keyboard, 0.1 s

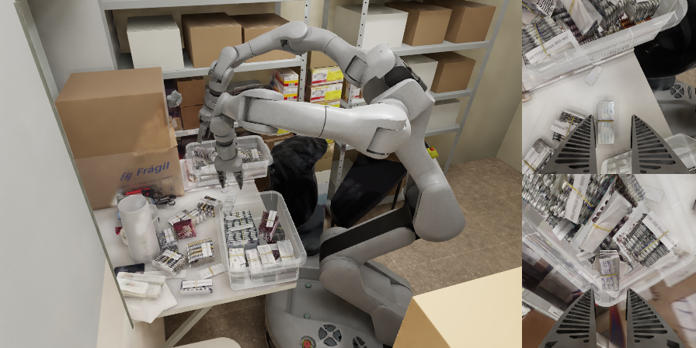R -261 756 1401, -32 94 14, -41 0 -91, 55. L -116 824 1124, 3 97 23, 99 -1 -12, 61. Camera 932, 0 56 83, 100 0 0

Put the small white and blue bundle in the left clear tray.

L> a2 f5 w1
